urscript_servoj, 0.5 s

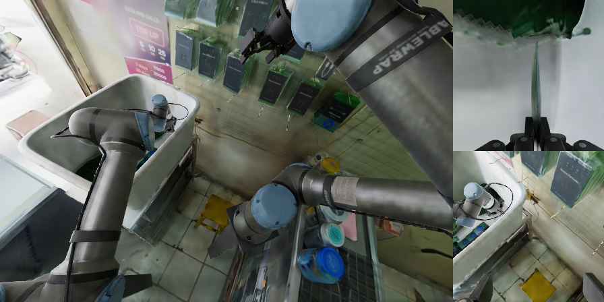R joints -72 -54 -110 -79 84 15, 370 -353 435, 48 3 -88, 2 -100 -2, 88. L joints -110 -171 -48 -39 83 295, 766 -143 -254, 16 -18 -97, 68 -69 24, 9. Camera -59 -40 663, 49 -36 -80, -37 -91 19
servoj([-1.2511, -0.9402, -1.9221, -1.3852, 1.4682, 0.2691]) # right
rq_move(0) # right
servoj([-1.9121, -2.9923, -0.8449, -0.6809, 1.4421, 5.1567]) # left
rq_move(230) # left

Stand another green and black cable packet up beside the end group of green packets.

servoj([-1.9082, -2.9028, -0.9550, -0.6722, 1.4646, 5.0242]) # left
rq_move(255) # left
